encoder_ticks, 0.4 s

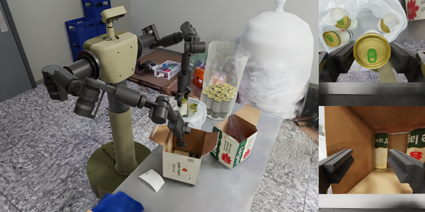R joints 0 79 146 50 -43 45 5, 569 -100 186, 15 45 -88, 28 -87 -40, 62. L joints -27 94 28 -57 51 -83 134, 429 107 250, -1 1 -100, -10 -100 -1, 54. Camera 935 -886 982, -46 68 -56, 83 56 0
2046,2946,3715,2612,1562,2559,2104,62,1746,3122,2364,1404,2633,1100,3572,54

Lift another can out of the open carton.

2009,2938,3720,2615,1563,2527,2087,64,1760,3123,2370,1394,2642,1120,3564,41
